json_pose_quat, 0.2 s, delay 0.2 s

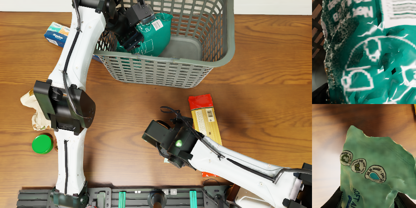R 159 -62 64, 16 -7 -98, -23 -97 3, 47. L 510 65 184, 25 -47 -85, -90 -43 -2, 68. Camera 61 29 788, 33 -4 -94, -2 -100 3
{"right": {"position": [0.159, -0.062, 0.064], "rotation": [0.025, 0.990, -0.113, 0.086], "gripper": 0.047}, "left": {"position": [0.510, 0.065, 0.184], "rotation": [0.138, 0.812, -0.514, 0.240], "gripper": 0.068}}

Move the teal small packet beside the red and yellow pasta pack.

{"right": {"position": [0.163, -0.055, 0.077], "rotation": [0.006, 0.989, -0.114, 0.096], "gripper": 0.002}, "left": {"position": [0.511, 0.065, 0.184], "gripper": 0.027}}
